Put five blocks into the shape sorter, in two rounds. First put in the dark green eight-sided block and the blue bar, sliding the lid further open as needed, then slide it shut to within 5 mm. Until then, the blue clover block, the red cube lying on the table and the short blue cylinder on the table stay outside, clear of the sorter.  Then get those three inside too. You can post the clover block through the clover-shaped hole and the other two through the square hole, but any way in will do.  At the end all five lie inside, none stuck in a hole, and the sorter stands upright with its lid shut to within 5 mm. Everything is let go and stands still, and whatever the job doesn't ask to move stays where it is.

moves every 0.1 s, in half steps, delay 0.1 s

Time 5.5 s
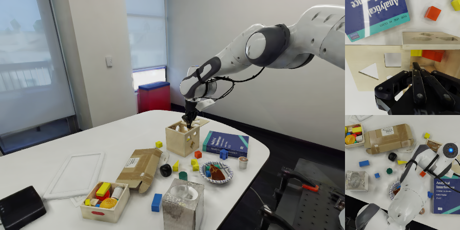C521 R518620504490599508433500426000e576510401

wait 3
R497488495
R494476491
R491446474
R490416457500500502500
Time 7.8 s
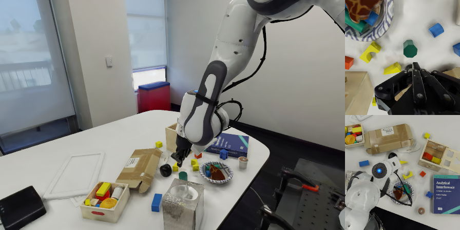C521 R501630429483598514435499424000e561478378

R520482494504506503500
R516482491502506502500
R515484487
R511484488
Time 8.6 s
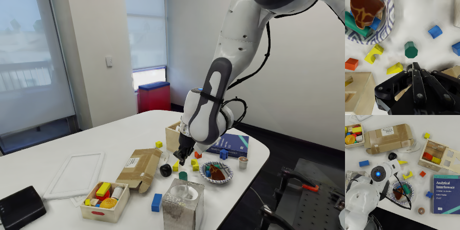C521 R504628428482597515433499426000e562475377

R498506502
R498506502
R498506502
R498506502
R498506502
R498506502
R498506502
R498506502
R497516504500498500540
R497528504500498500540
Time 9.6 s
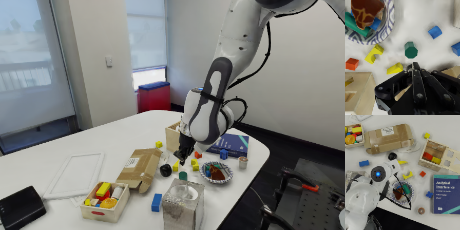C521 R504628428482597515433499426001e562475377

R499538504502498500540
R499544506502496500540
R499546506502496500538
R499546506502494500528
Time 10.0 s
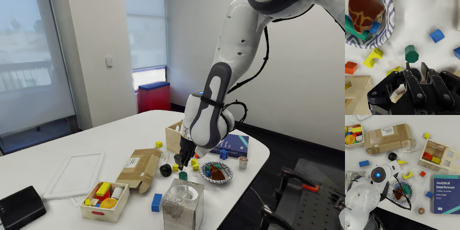C521 R505632427483597515433499426035e561478378

R497546507502496500519
R495546507504496503510
R495544507
R495544505
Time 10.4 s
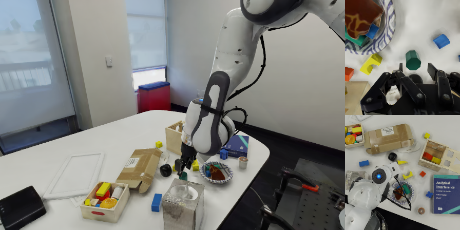C521 R506638427483597514434500425059e559483380

R495532505
R495520507
R492508509
R492502511
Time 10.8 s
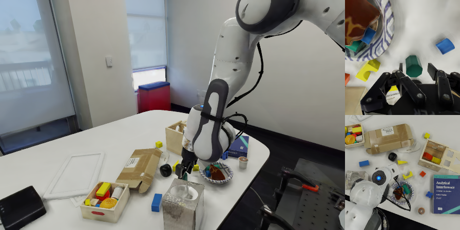C521 R507643426483597515434500425059e557487381

R494500511
R495500507
R499502504
hold
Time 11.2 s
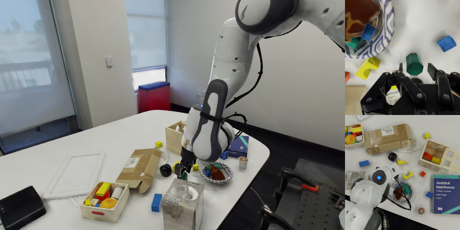C521 R506643427482597515434500425059e557487381

hold
hold
hold
hold
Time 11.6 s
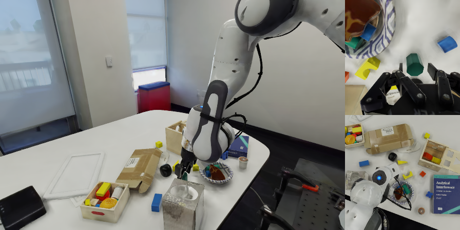C521 R506643427482597516435500424059e557488381

hold
R500498500498500500460
R500498500498500500460
R500498500498500500460
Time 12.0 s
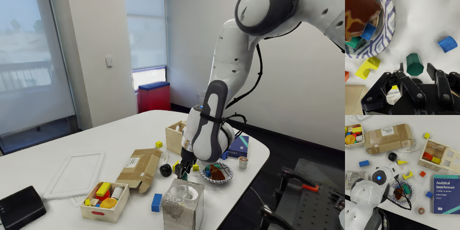C521 R506643427482597516435500424051e557488381

R500500498498500500460
R502500498498500500463
R501500496498500500463
R501500496498500500463
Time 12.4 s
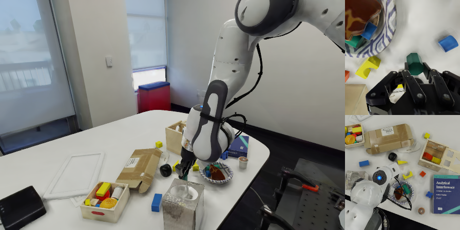C521 R506643428482597516435500424037e557488381

R499500496
R499500496
R499500496
R501500496
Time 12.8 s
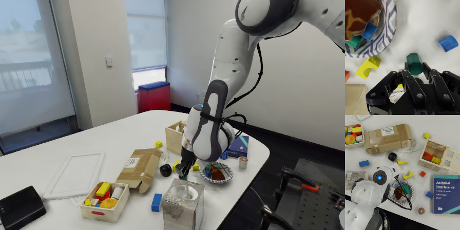C521 R506643428481597516435500424037e558488382

R500478502
R501454506
R499412536
R499374565
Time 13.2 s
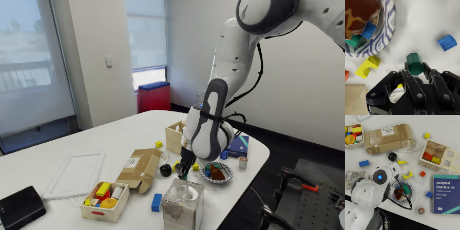C521 R505642428482597515435499424037e559486382

R503350600
R506340624
R508350638502502498490
R505364642
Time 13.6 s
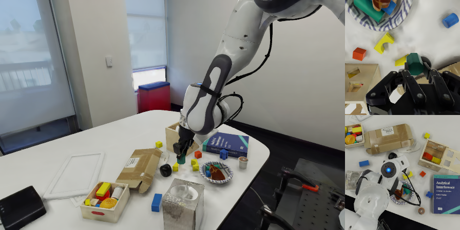C521 R504623443482597515435499424037e568476383

R498384646
R489398649500502500490
R485412658
R482424666
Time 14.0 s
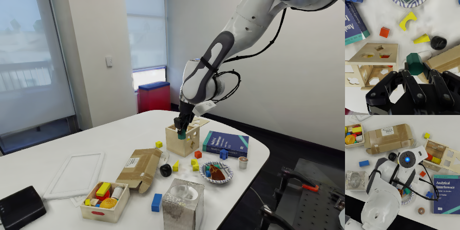C521 R506604465484597516434501425037e577472385

R474452674
R469480679499504506490
R465528658499504506490
R463564637499502506490
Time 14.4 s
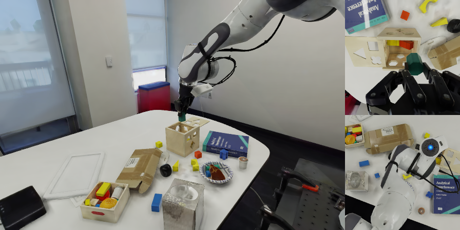C521 R508592489485598516434502425037e579479391

R463588595499502506490
R463596562501500506490
R464570536501500506490
R468540520
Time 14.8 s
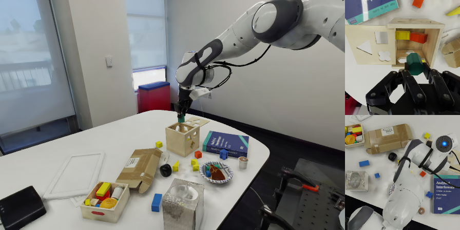C521 R507603502485598515433501426037e577496398

R467512512
R470498508
R473496503
R475500501
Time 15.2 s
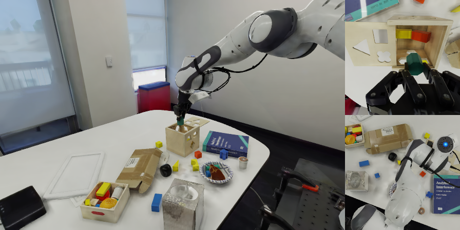C521 R506606504484597515433500426037e576501399

R480504498
R488508500
R498506502
R505504505
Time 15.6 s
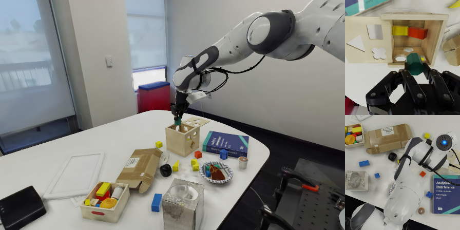C521 R502606503482597515433499425037e575502399

R507500505
R506498503
hold
hold
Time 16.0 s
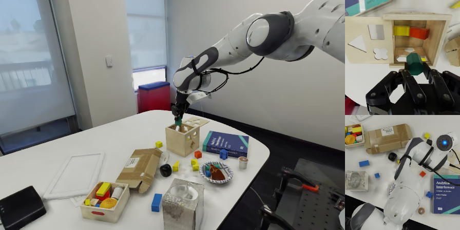C521 R503606504483597515433500426037e575503399

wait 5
R500516500
R500534500
R498556500
R498572502
R495582507
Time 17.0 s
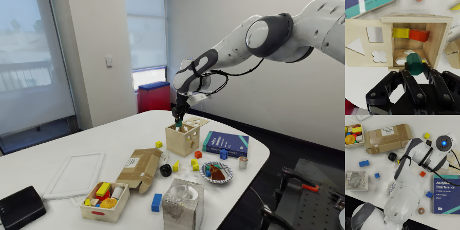C521 R504610503483598514433500426037e574505399

R494584511
R491576515
R491570517
R493554515
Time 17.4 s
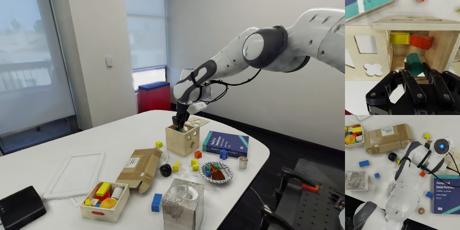C521 R504622502484598513433499426037e573512400

R493544513
R495528513
R495514513
R495506513
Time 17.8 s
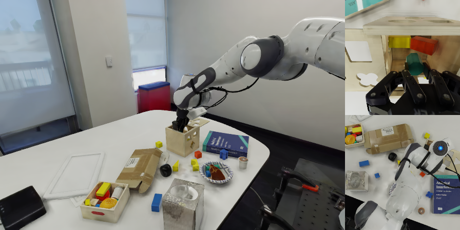C521 R504628502483598514433499426037e573518400

R496504511
R496504509
R497506507
R497506507
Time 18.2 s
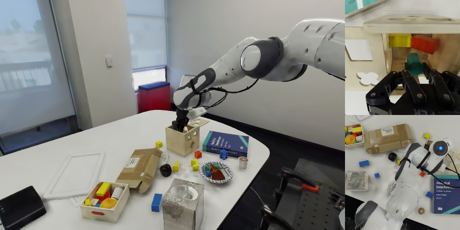C521 R503628503483597514433499426037e573519400

R499506506
R499502504
hold
hold
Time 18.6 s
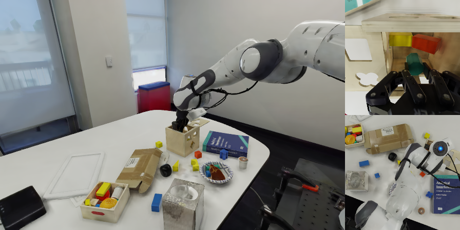C521 R503629504482597515433500426037e572520400

hold
hold
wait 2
R502500498500500500514
R502500498500500500508
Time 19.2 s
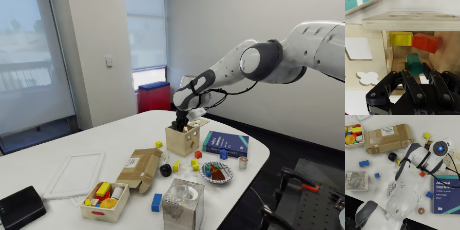C521 R503628504482597516433500426037e572521400

R502500498500500500508
hold
hold
hold
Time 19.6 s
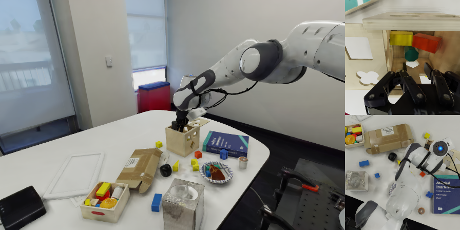C521 R503628504482597516433500426044e572521400

hold
hold
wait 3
R500484498
R500468498
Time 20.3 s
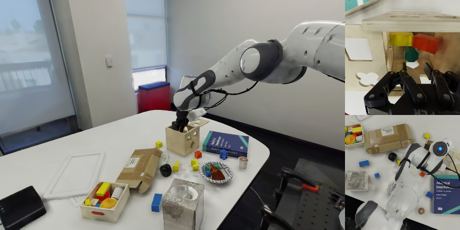C521 R503629504482597516433500426044e573520400

R500434498
R501406496
R498394477496504499500
R496396456493508497500
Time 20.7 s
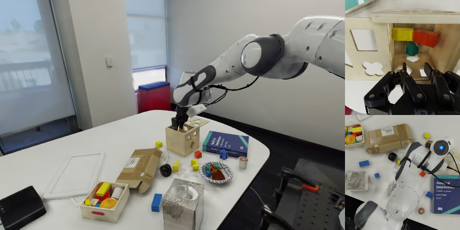C521 R502621506481597518433501425044e573515400

R489420402487518495500
R483444358483526495500
R478472322479534492500
R477488306478540490500
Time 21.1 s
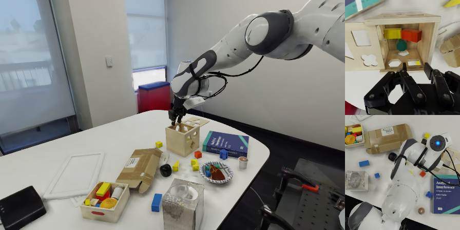C521 R498611496482597514429498430044e572500397

R483502307478548488500
R487508316478554486500
R489512325480558486500
R488514333480560486500
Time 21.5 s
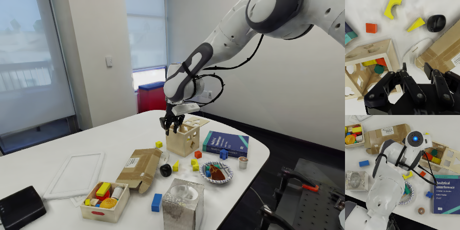C521 R492613468490599506416495446044e567488389

R483518338482562486500
R480520341482562486500
R478524343485562485500
R476526342485560483500
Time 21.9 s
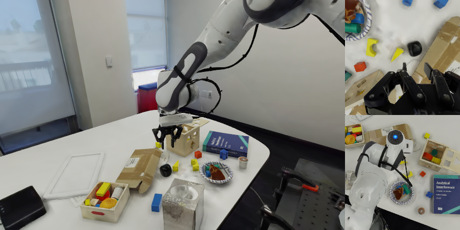C521 R488618443497600498404497471044e560482380

R474528340485556481500
R472530340485554481500
R472532342487548481500
R471536346491544484500
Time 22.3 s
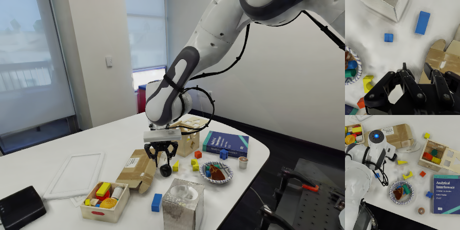C521 R483625418503600491400503495044e553481373

R475532377494534487500
R480530406496526491500
R485520452497518495500
R489514486498514498500
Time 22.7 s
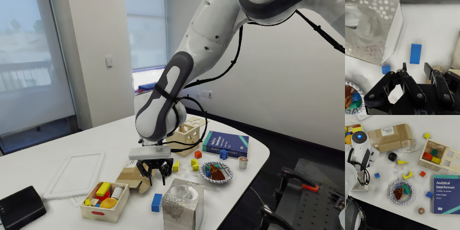C521 R480630397508599486401509508044e548481366

R491508504500512500500
R490506508500510500500
R489504506500510500500
R487504504500508500500
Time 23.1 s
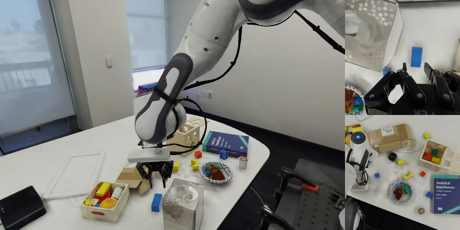C521 R481630396509599486401510510044e548482365

R487504504500506500500
R487504504
R487504502
R492504500
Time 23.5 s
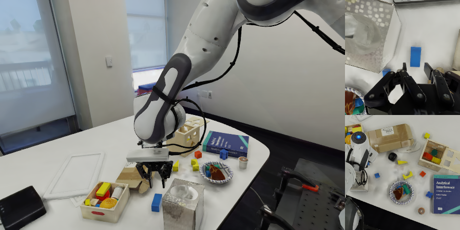C521 R480631397508599486401510513044e547482365

R496502501
hold
hold
R504498501
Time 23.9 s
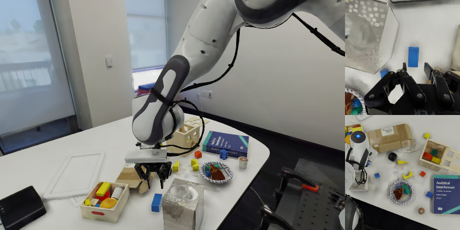C521 R479631397508599486401510513044e546483364

R504498499
R505498497
R505498497
R502496498
hold
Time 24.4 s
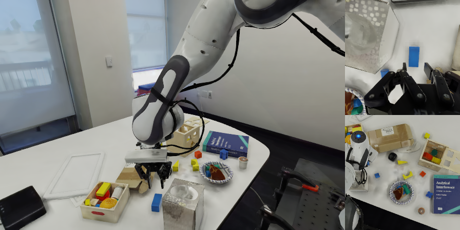C521 R479631397508599486401510513044e546483364

hold
hold
R495518493502500500506
R492540488504500499506
R491564484508502500505
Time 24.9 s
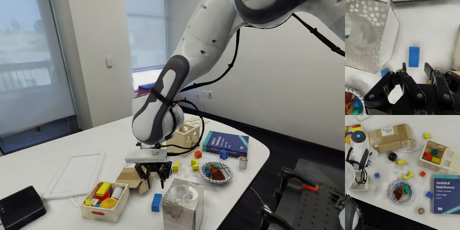C521 R479632397509599486401511513048e546484364

R489584486510502500500
R489582492512502500500
R494572499510500502500
R495548507508500502500
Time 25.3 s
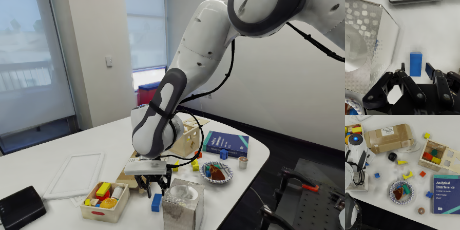C521 R479641393510599487402512514050e543488363

R493528513507500503500
R491514515506500503500
R491508513506500503500
R492506511506500503500
